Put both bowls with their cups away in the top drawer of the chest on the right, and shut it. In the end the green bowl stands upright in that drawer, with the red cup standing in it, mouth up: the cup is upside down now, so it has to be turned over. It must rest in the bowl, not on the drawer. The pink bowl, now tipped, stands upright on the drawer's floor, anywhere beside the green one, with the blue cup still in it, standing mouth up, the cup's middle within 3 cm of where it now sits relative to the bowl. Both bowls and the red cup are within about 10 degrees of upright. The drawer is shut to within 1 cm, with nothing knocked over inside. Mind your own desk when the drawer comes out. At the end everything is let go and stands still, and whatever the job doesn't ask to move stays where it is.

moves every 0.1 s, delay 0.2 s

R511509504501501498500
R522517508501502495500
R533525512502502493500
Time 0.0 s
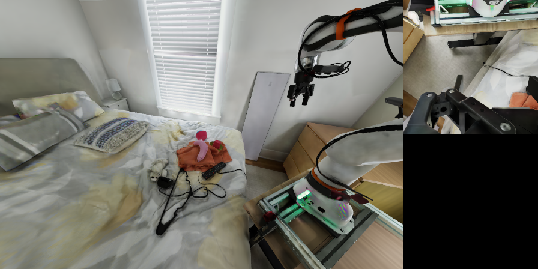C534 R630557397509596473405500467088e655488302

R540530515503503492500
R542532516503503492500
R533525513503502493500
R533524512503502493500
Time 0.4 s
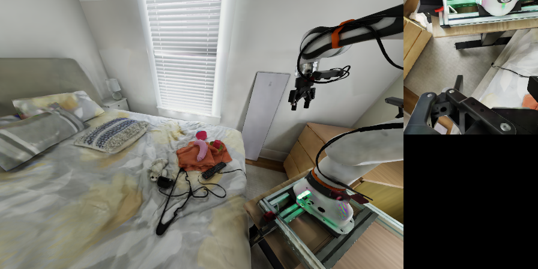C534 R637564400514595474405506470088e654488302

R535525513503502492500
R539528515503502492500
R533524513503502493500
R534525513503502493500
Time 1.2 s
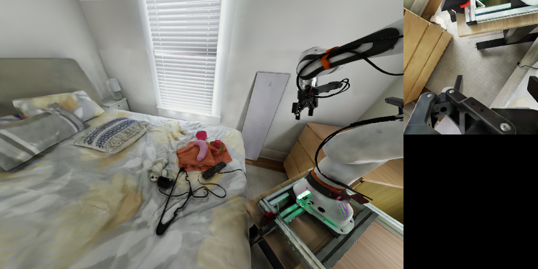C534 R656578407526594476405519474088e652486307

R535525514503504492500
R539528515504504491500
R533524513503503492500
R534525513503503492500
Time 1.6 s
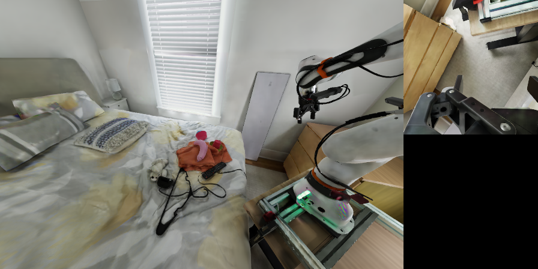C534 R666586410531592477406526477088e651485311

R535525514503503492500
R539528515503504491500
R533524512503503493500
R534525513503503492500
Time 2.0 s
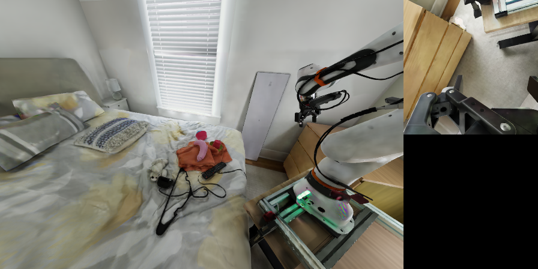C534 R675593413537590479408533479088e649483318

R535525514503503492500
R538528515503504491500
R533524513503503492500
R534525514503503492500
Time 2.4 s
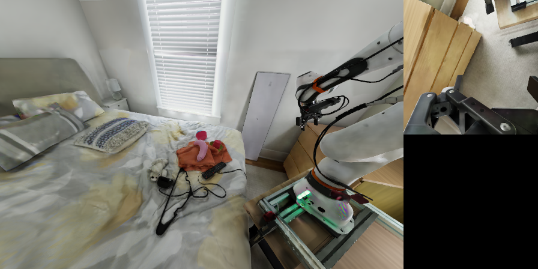C534 R685600416543588479410540482088e649483326

R536524516503503492500
R540526518503504491500
R535521517503503492500
R536523519503503492500
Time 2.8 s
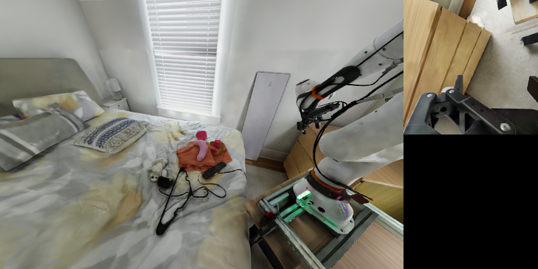C534 R693608418548585480412546485088e649483335

R538524520503503491500
R542526521503504491500
R536522519503503492500
R537524519503503492500
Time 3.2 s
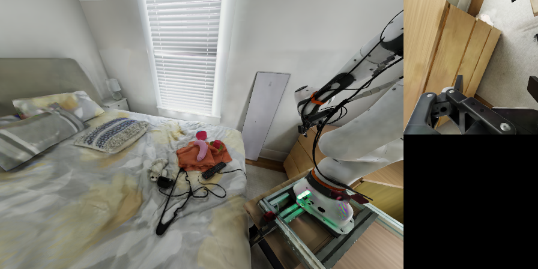C534 R703615421553582480415552488088e650484345

R538525520503503491500
R542527521503503491500
R536523519503502492500
R537525520503502492500
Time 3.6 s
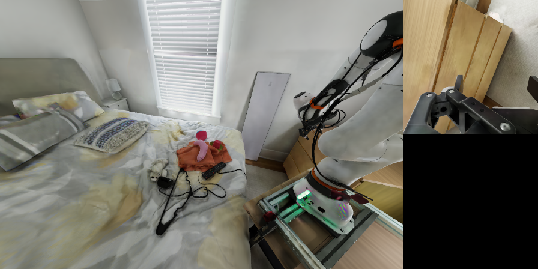C534 R712622425558579480419558492088e651487356

R539525521504503491500
R542528522504503491500
R537524519503502492500
R538525520503502492500
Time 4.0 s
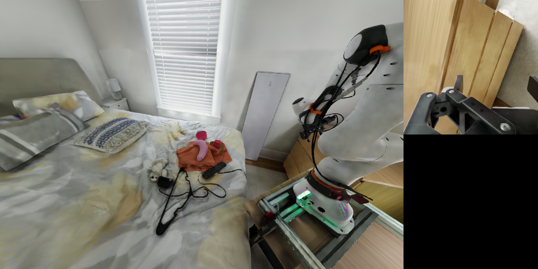C534 R721629428563575480423563495088e653492367

R539526521503502491500
R542528522504502491500
R536524520504502492500
R538526519504502492500
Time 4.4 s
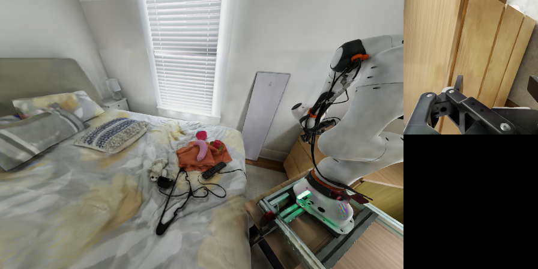C534 R731636431567571479427569498088e655499377

R540527520504502491500
R543529522504502491500
R537525520503501492500
R537528519503501492500
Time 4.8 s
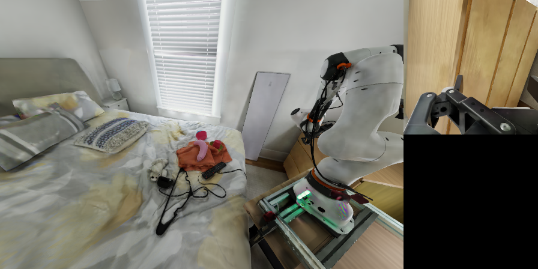C534 R740644434572566478432574501088e657507386

R538529518504501491500
R541532518504501491500
R536528516504501492500
R536530514504501492500
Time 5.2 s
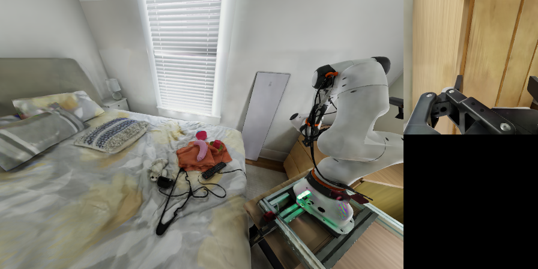C534 R749651437576561477438578504088e659517394

R537532513504501492500
R539535513504501491500
R534530512503500493500
R534533510503500493500
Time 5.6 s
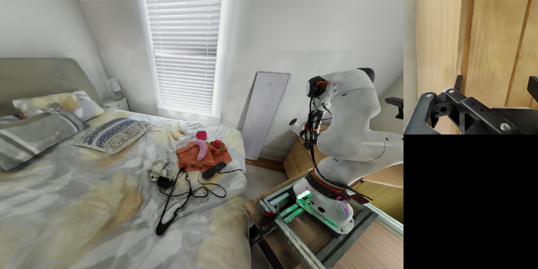C534 R758660438579557476443582507088e662528400

R532533509504500493500
R531532508504500493500
R529530508504500493500
R524523508503500494500
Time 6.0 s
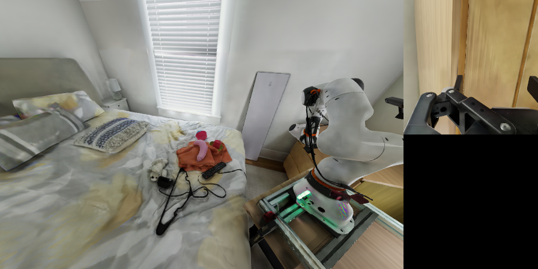C534 R765669438582552475448585510088e665540404

R521518508503499495500
R518514507502499495500
R516511506502499496500
R515509506502500496500
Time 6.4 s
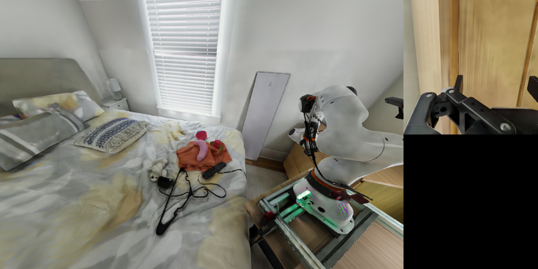C534 R771676438583549475452587511088e667549406

R514508505502500496500
R513507504502500496500
R513507503502500496500
R512507503502500496500
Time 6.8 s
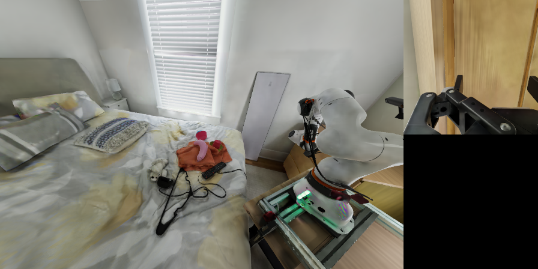C534 R773680438584548476453588512088e668553406

R511504504501500496500
R509502504501500497500
R508499504
R507498504
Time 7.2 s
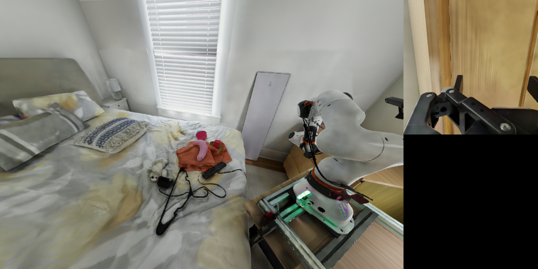C534 R774682438585547476454588513088e669556407

R506497503
R506497503
R505498502
R503499501
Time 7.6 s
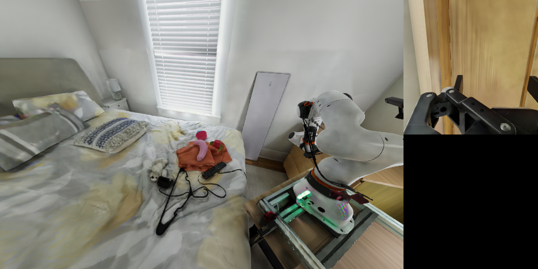C534 R775682439585547476455588513088e669557407

hold
hold
hold
hold
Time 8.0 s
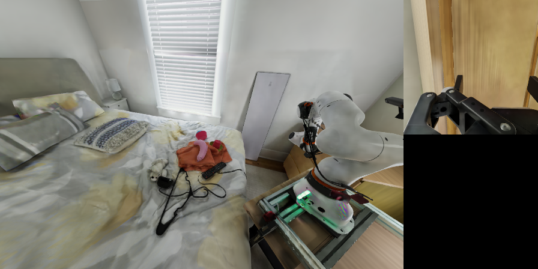C534 R776682439586545476457589514088e670558407

hold
R510501497499500496500
R521502494498500491500
R531504492497499487500
R539506491496499485500
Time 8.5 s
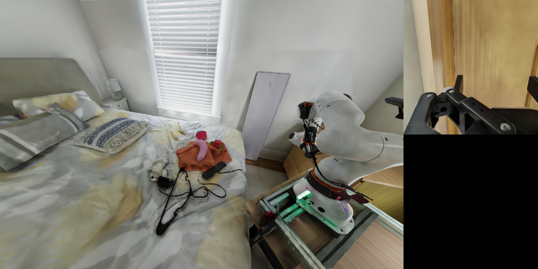C534 R777681439587544476458590513088e670559406

R535507494496499487500
R530507497497498491500
R524505501499498494500
R521502502500498496500
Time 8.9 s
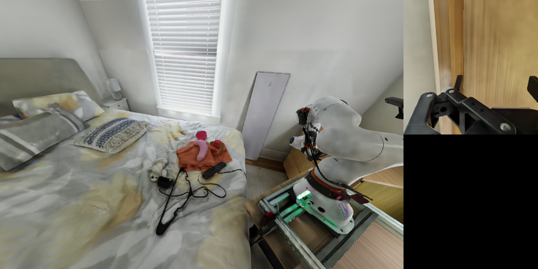C534 R786682435591532474470595510088e671567406

R519500501
R518500500
R516501500500499500500e514504494
R515502500500499502500e515502493
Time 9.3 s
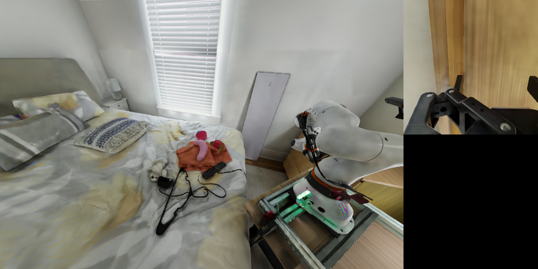C534 R792684434592528474474596509088e674572405

R512505500501499504500
R510506500501500505500
R507507501501500505500
R505509502500499505500
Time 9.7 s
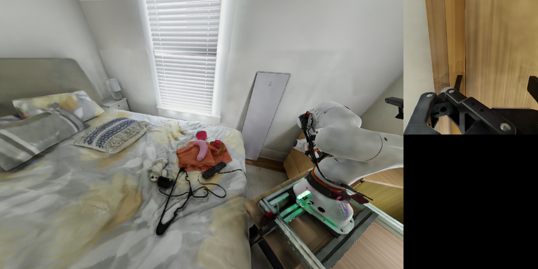C534 R796684433592528475473596510088e677574403

R501515502499499505500
R499522501499498505500
R493524502499498506500
R489525503499498506500e507508495
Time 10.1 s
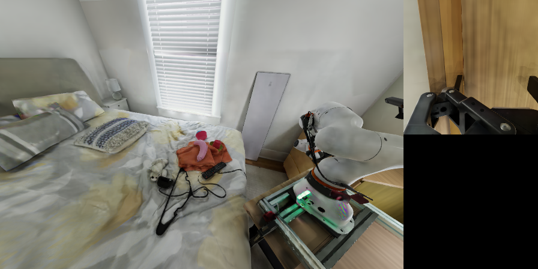C534 R797685432592530474472595512089e679574402

R484526504499498507500e505505497
R478527506500498507500
R470528508501498510500
R463528510502498512500
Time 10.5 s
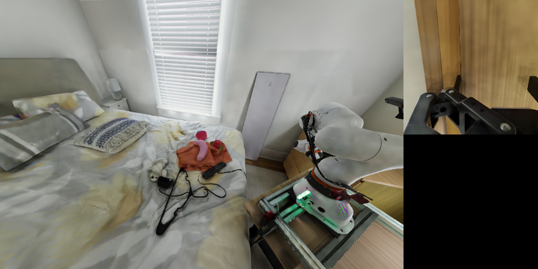C534 R797686432592529474473596511089e680575402

R454527513503498516500
R446527515504498519500
R450527514503498519500
R448526515503497520500
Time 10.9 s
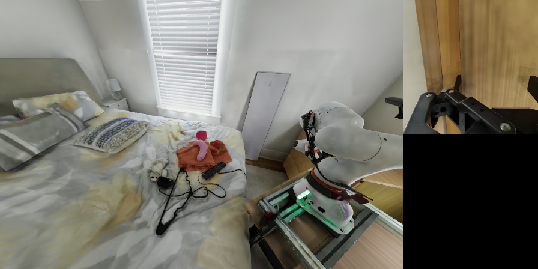C534 R795686433592530474472595512089e680573402

R450525514503496520500
R451525514503496520500
R455525513502496518500
R456525512501496517500
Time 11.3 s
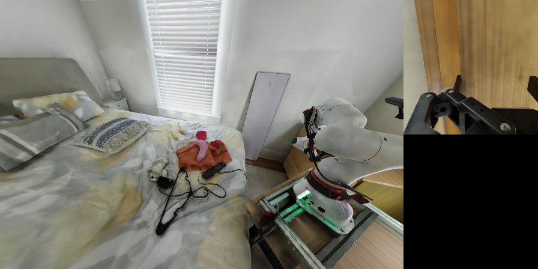C534 R790686435589538474465593515089e679567403

R458524512501496516500
R459524512501496516500
R459524512501496516500
R459524512501496516500
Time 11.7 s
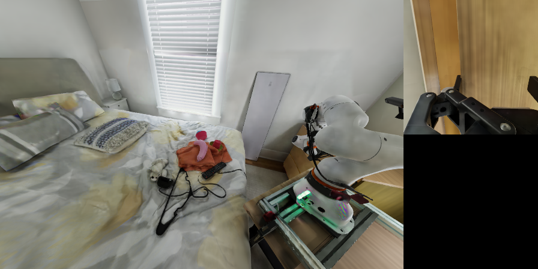C534 R786686436587543475461590517089e679563403

R460523512501496516500
R462523511501496515500
R465524510501496514500
R467524510501496513500
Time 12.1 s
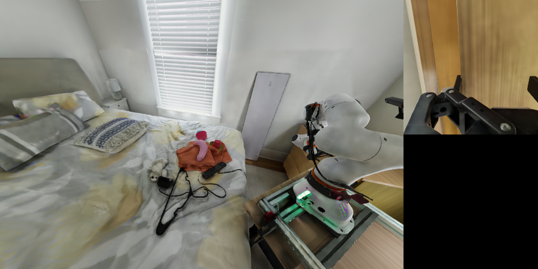C534 R783686436585546475457589517089e679561403

R469524509500496513500
R470524509500496512500
R470524509500496512500
R470524509500496512500
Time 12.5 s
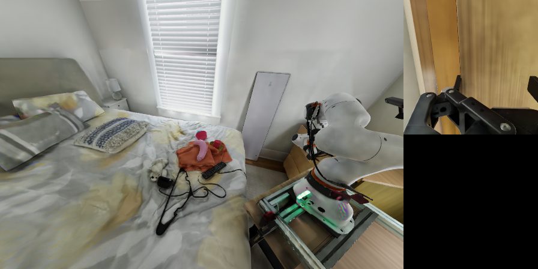C534 R782686437585547476456588517089e679560403

R470524509500496512500
R477517508500496513500
R485510507501496513500
R492504505501496514500
R499499504501497515500
R499500501502497517500
R499501498502498518500
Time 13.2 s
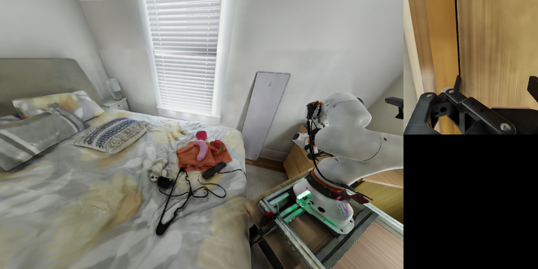C534 R783686438583551478452586517089e680558402

R497503496503499520500
R495504496503500521500
R493505497504500523500
R491505498504499525500
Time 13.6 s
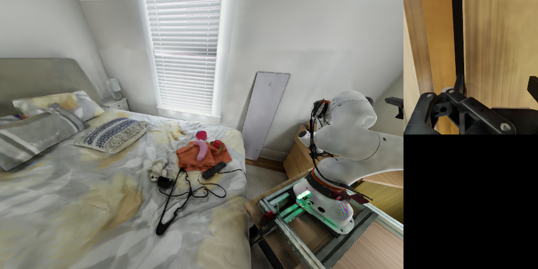C534 R785687438576562481441578519089e686555398

R488504501505498525500
R486503502505498525500
R479500505505498523500
R472498507505497520500
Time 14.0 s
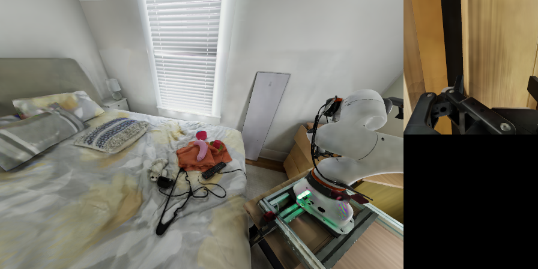C534 R785689437561577484426564523089e695552392

R463496509505497518500
R455495509504497516500
R446494510503497516500
R435493513503497516500
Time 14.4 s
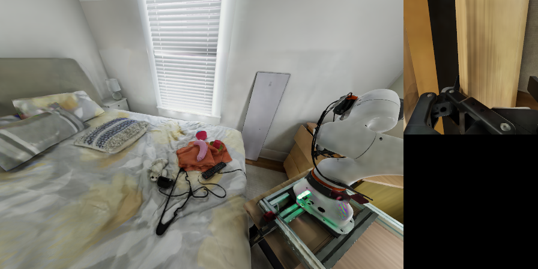C534 R782690439548587488417550526089e701550385

R429493514503497516500
R424493515503497516500
R422492516503497516500
R424492516503497516500
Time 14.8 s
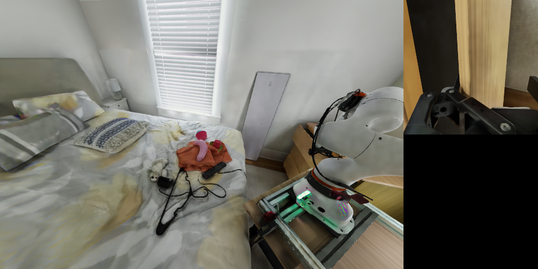C534 R772689441539592491413540527089e702546383

R425492515503497516500
R426491515503497515500
R428491514503497515500e490476499
R429491514503497514500
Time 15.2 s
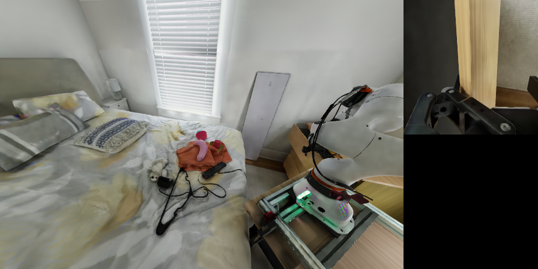C534 R757688446529596493409529529089e702541381

R433491513503496514500
R438492512504496512500
R445492510504497511500
R456493508503497509500
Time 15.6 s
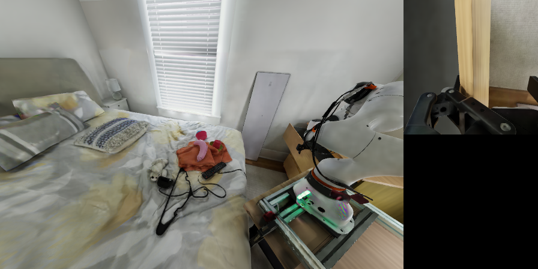C534 R744687449519598495406519529089e701537381

R461493506503497508500
R465493505503497508500
R467494505503497507500
R468494504503497507500
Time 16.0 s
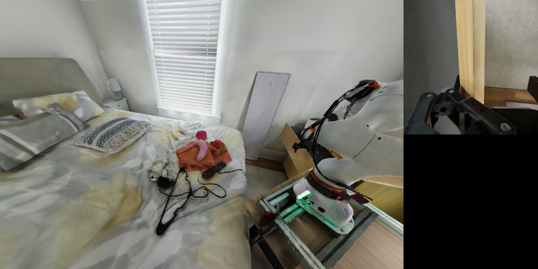C534 R736686451513599497405514529089e700536380

R468494504502498506500
R467494505502498506500
R467494505502498506500
R468494504502497506500
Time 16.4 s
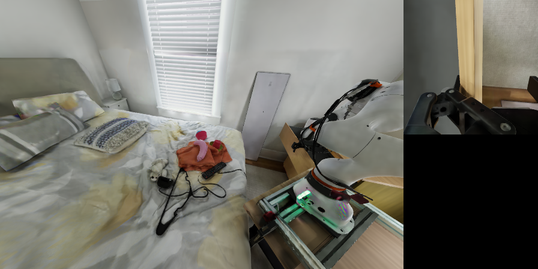C534 R733686452511599498405511529089e701535380

R471494503502497506500
R475494503502497505500
R477495502502498505500
R479495502502498504500
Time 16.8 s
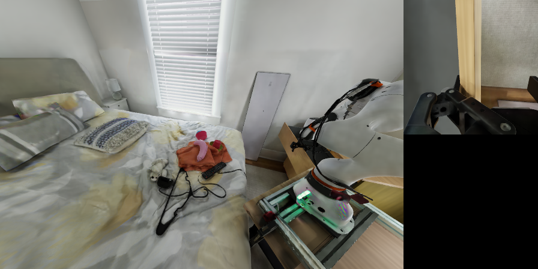C534 R730685453509600498405509528089e701535380

R479495502502498504500
R479495502502498504500
R479495502502498504500
R479495502502498504500
R492489498502498504500
R504484495502498504500
R507461493501497503500
R508441490500497502500
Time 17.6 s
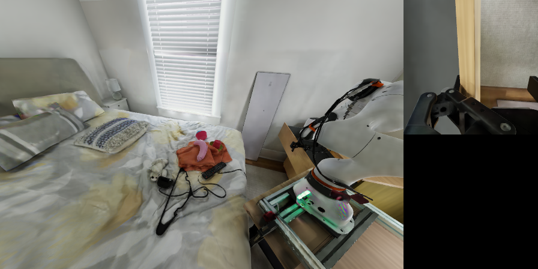C534 R730685453508600499404508528089e701534379

R492426488498493500500
R474418485496488498500
R469439484495489499500
R454447481493485498500
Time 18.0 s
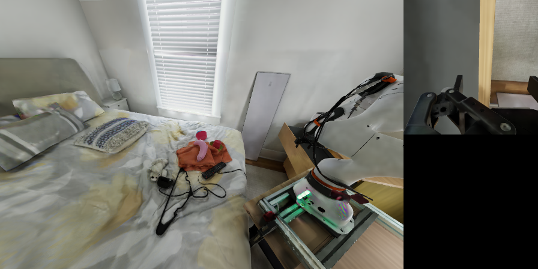C534 R735671455508600501404508526089e701527374

R444452479492482496500
R438465480492480495500e452454495
R438473481493480494500
R441482481493481493500
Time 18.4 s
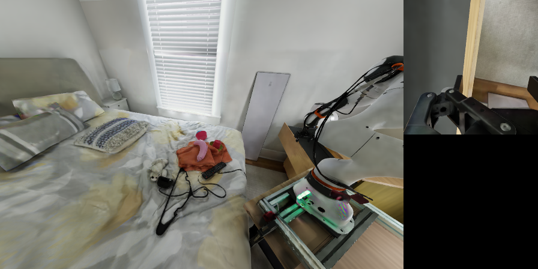C534 R725655455512599499401512512089e693514370

R457488481494485495500
R461492481495487494500
R462494482495487494500
R456495484495486493500
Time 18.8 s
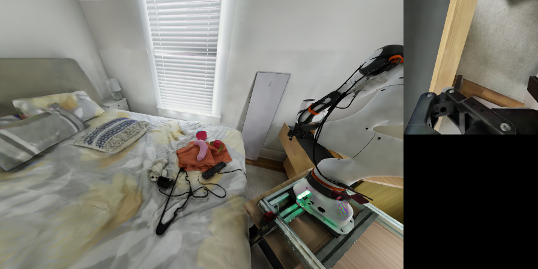C534 R708650454517598496402517494089e683507371

R462495485496489494500
R459494487496489494500
R458493487496488494500
R454493487495487493500
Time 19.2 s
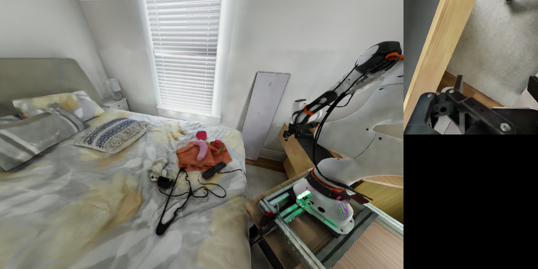C534 R697650453523597495404521480089e678504373

R461494487496489494500
R459494487496489494500
R458494487496488494500
R454494487496487494500e468488501
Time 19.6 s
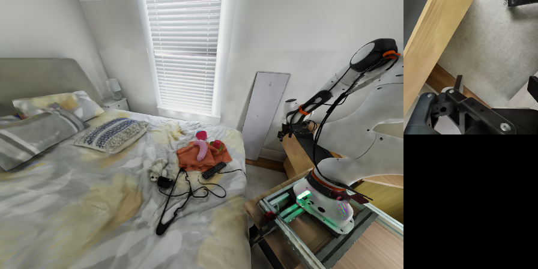C534 R685650452528596494409525467089e672502375

R461495487496489495500e471489500
R460494487496488494500
R461494487496488493500
R458494487496486493500
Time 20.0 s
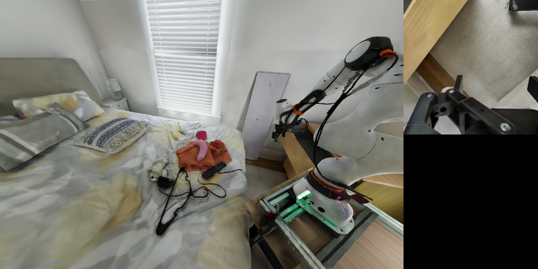C534 R672649452533594495415527455089e666501377

R465495488497489494500
R462495488497489494500
R461495488497488494500
R456496488496486494500
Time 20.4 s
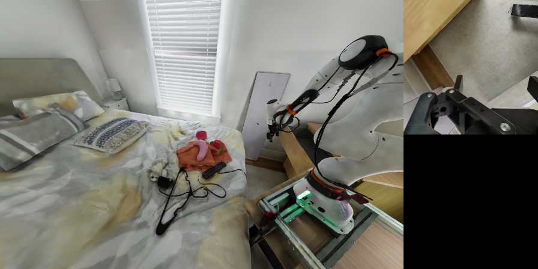C534 R660649451539592496423530444089e660501378

R463497488496489495500
R462498488496488495500
R460499489496488494500
R456500490495486494500
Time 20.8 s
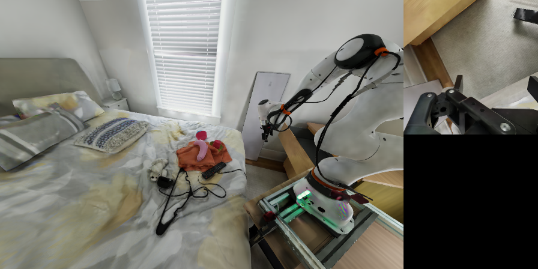C534 R648647451544590499432532434089e655501380

R462502492496488495500
R460503494495488495500
R459503495495487495500
R454504495494486495500
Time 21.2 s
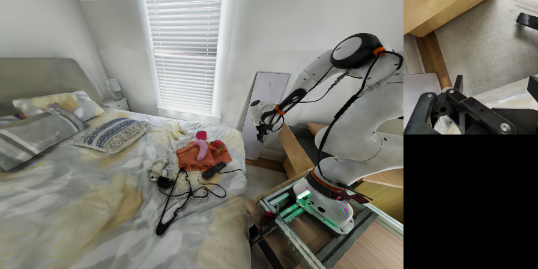C534 R636646449549587502443534425089e650501381

R461505496494487496500
R460505496494486496500
R459505496493485495500e475510511
R455505495492484495500e472512511
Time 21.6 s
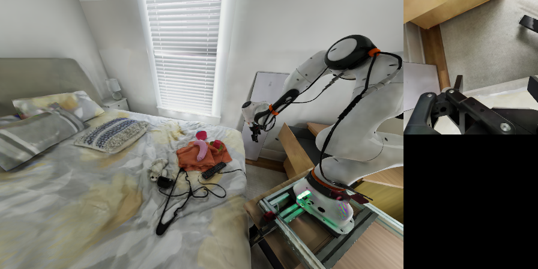C534 R624645449553585506454534418089e645503383

R461505495493487495500
R460505495493487495500
R460505495492486494500
R456505495492484494500
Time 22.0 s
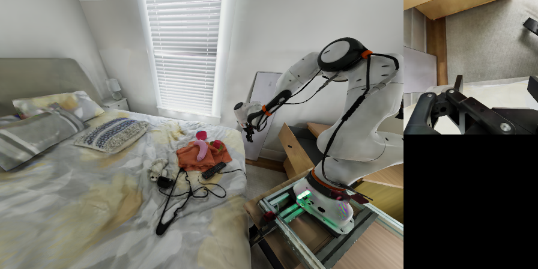C534 R612645449555583510466534412089e638505386

R462506495492487495500
R460506495493486495500
R458506495492485494500
R454506495492484494500
